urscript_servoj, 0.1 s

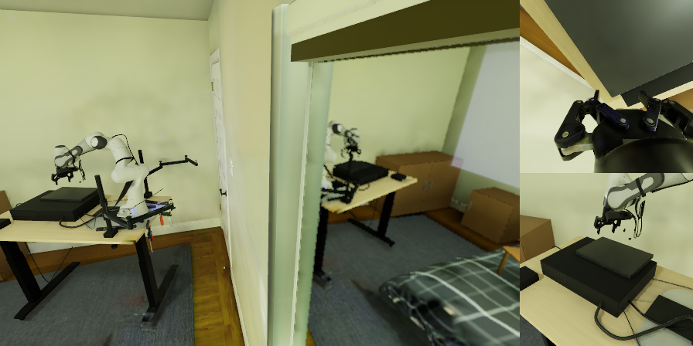R joints 140 43 30 -85 -25 135 27, 744 -216 146, 25 -4 -97, 49 87 9, 84. Camera -1005 1660 999, 3 -93 -37, -100 -3 0
servoj([2.4349, 0.7443, 0.5288, -1.4895, -0.4391, 2.3624, 0.4775])
rq_move(1)

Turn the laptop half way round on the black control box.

servoj([2.4895, 0.8937, 0.5203, -1.2403, -0.4374, 2.2845, 0.4145])
rq_move(0)
